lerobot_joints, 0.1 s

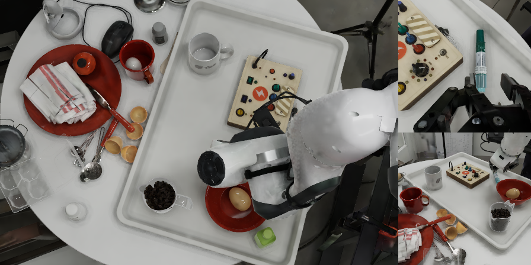R joints 12 40 -4 -122 -27 133 -17, 426 -6 78, -35 -42 -84, -77 64 1, 40. Camera 485 363 1427, 10 -26 -96, -94 -35 0
{"j1.pos": 12.4, "j2.pos": 40.3, "j3.pos": -4.0, "j4.pos": -122.1, "j5.pos": -27.3, "j6.pos": 132.9, "j7.pos": -17.0, "grip.pos": 48}

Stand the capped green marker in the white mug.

{"j1.pos": 11.8, "j2.pos": 41.3, "j3.pos": -3.5, "j4.pos": -121.2, "j5.pos": -27.7, "j6.pos": 132.9, "j7.pos": -16.4, "grip.pos": 48}
